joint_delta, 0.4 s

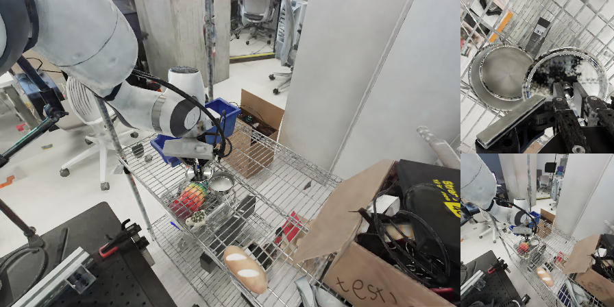R joints 11 40 9 -106 -13 146 -15, 609 208 71, 3 -2 -100, -68 74 -3, 17. Camera 318 -260 636, 51 54 -67, 75 -66 3

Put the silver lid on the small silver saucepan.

R452522514559514447433483
